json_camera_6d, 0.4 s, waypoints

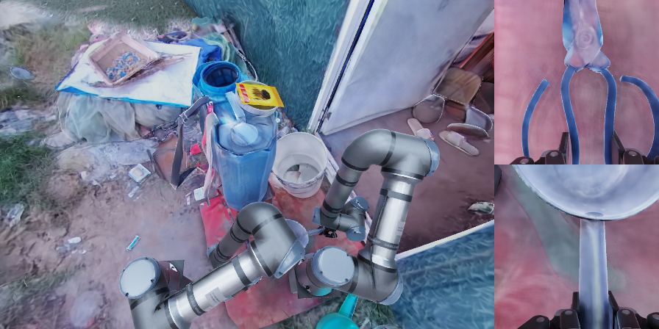R 395 362 1234, -36 61 71, -24 -80 56, 27. L 64 555 1193, 16 38 91, 90 -43 1, 40. Camera 1487, 2 -54 -84
{"right": {"position": [0.395, 0.362, 1.234], "rotation": [-0.904, -0.029, -0.426, -0.237, -0.795, 0.558], "gripper": 0.027}, "left": {"position": [0.064, 0.555, 1.193], "rotation": [-0.395, -0.822, 0.411, 0.904, -0.428, 0.013], "gripper": 0.040}}

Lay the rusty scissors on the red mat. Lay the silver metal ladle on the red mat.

{"right": {"position": [0.394, 0.367, 1.237], "rotation": [-0.904, -0.029, -0.426, -0.237, -0.795, 0.558], "gripper": 0.000}, "left": {"position": [0.065, 0.559, 1.198], "rotation": [-0.394, -0.822, 0.410, 0.904, -0.427, 0.012], "gripper": 0.001}}
